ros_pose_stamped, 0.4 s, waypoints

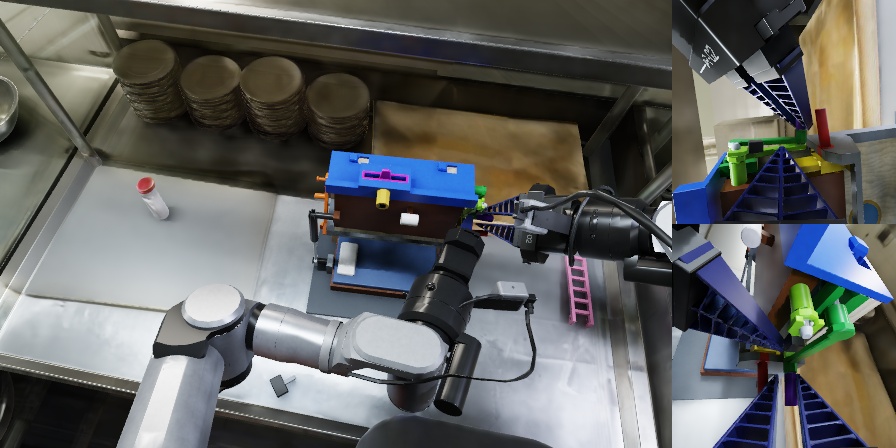R 542 -111 182, 26 81 -53, 90 0 44, 20. L 519 -86 206, 94 -30 -18, -18 5 -98, 0. Camera 95 54 851, 50 10 -86, 19 -98 0
right_pose: {position: {x: 0.5419, y: -0.1112, z: 0.1822}, orientation: {x: -0.540, y: -0.688, z: -0.454, w: 0.168}}
right_gripper: {position: 0.0196}
left_pose: {position: {x: 0.5193, y: -0.0861, z: 0.2061}, orientation: {x: -0.455, y: 0.620, z: -0.517, w: 0.376}}
left_gripper: {position: 0.0000}

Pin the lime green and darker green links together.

right_pose: {position: {x: 0.5429, y: -0.1154, z: 0.1839}, orientation: {x: -0.541, y: -0.686, z: -0.457, w: 0.164}}
right_gripper: {position: 0.0188}
left_pose: {position: {x: 0.5195, y: -0.0861, z: 0.2062}, orientation: {x: -0.456, y: 0.620, z: -0.517, w: 0.376}}
